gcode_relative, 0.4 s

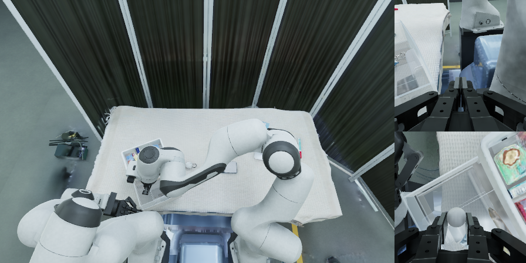R 217 234 229, 2 21 -98, 100 -8 0, 22. L 107 271 162, -7 -89 -45, -100 8 0, 1. Camera -161 -24 1243, 56 3 -83, 3 -100 -2

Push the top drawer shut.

T1 G91 G1 X0.1 Y-0.8 Z0.1 A0.0 B0.0 C0.0 S0.1
T2 G91 G1 X0.0 Y0.0 Z0.0 A0.0 B0.0 C0.0 S0.2
